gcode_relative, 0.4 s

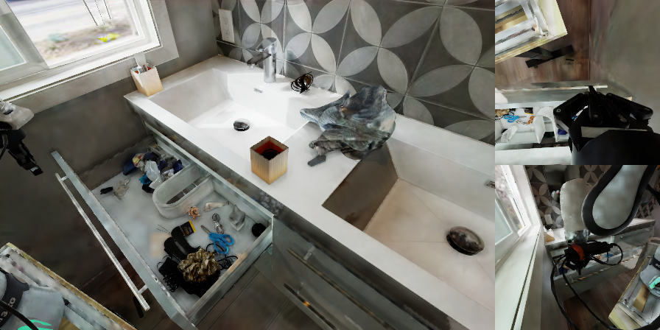R 254 304 -29, -4 4 -100, 32 95 2, 0. Camera 118 -495 448, 61 36 -71, 46 -89 -6

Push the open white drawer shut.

G91 G1 X1.0 Y-0.4 Z-60.5 A-0.5 B-2.1 C0.4 S0.0
